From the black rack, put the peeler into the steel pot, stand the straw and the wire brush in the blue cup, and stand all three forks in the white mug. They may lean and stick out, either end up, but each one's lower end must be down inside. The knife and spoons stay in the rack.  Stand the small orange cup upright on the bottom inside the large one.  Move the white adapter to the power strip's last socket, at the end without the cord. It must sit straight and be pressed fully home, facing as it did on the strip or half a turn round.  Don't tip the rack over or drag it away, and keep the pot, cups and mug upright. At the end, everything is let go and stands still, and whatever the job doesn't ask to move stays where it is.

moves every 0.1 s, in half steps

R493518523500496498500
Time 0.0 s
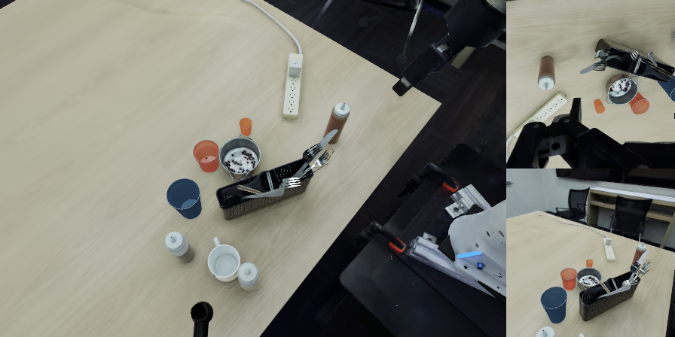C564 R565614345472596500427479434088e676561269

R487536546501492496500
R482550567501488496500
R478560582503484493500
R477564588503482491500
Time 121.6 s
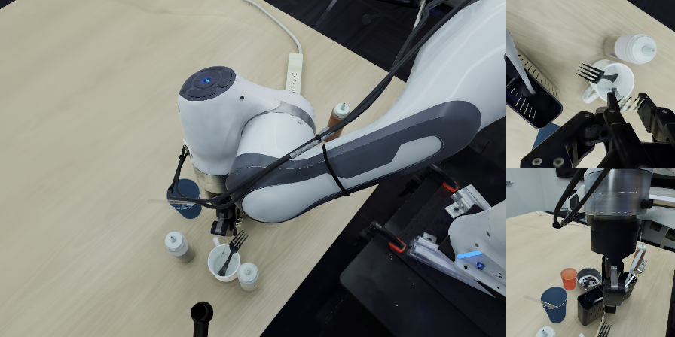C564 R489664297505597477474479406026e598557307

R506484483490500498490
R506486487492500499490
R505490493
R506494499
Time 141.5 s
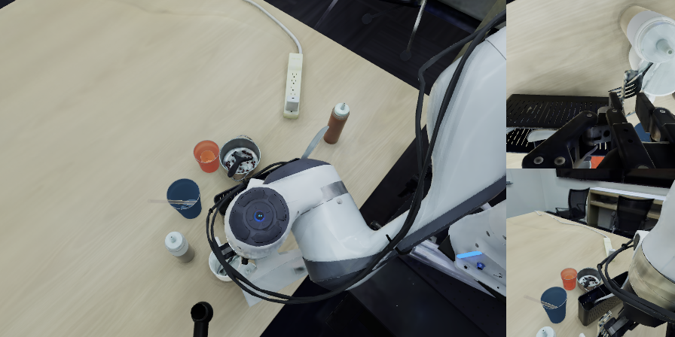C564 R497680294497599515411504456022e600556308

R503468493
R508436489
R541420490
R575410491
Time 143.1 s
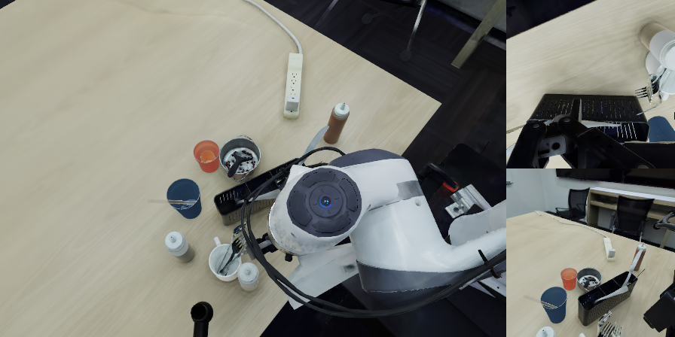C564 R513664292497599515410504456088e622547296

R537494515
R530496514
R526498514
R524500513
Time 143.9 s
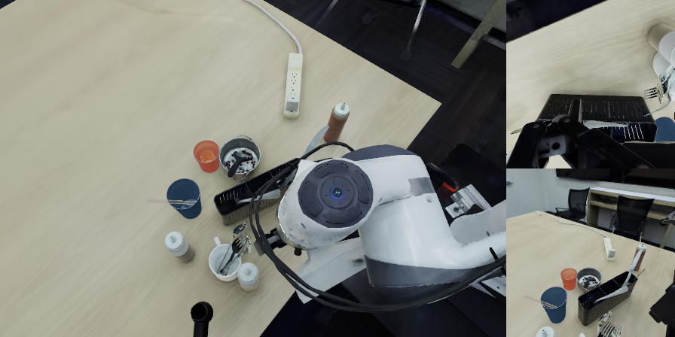C564 R517664294498599515410504456088e626547294

R506498501
hold
R497502496
R495502497
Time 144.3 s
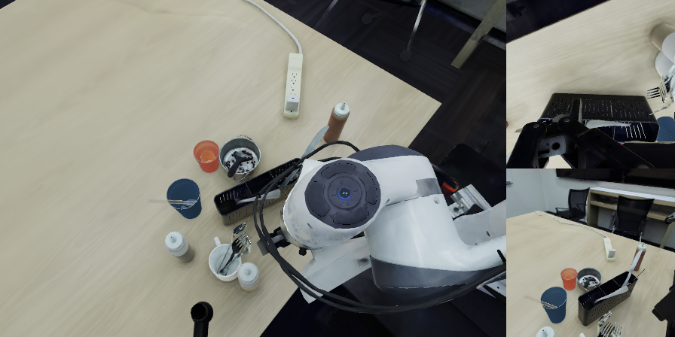C564 R518663294497599515411504455088e627547293

R496502499
R496502499
R496502499
R498502498
R498502498
R498502498
R498502498
R498502498
R498502498
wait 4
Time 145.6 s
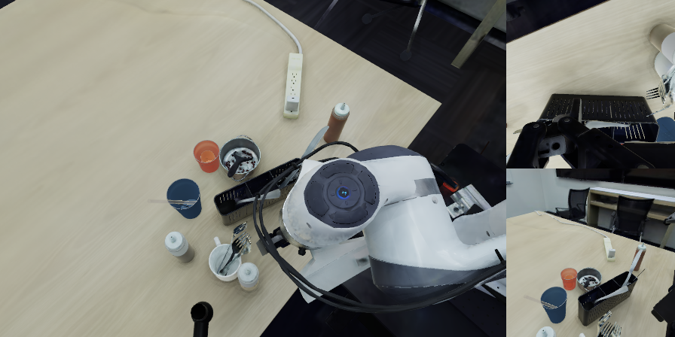C564 R517664294497599515411504455088e627547293

hold
hold
hold
hold
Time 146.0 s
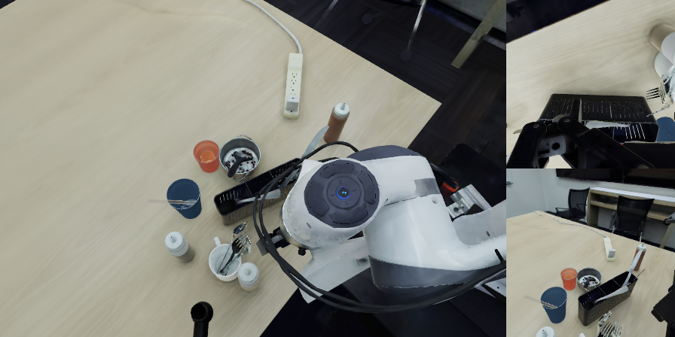C564 R517664294497599515411504455088e627547293

hold
hold
hold
hold
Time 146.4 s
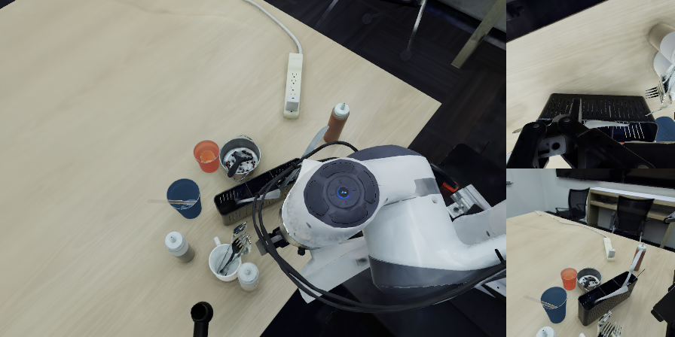C564 R517663294497599515411504455088e627547293

hold
hold
hold
hold
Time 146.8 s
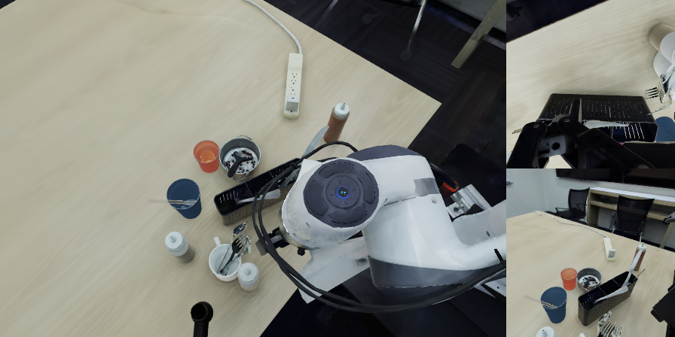C564 R517663294497599515411504455088e627547293

done
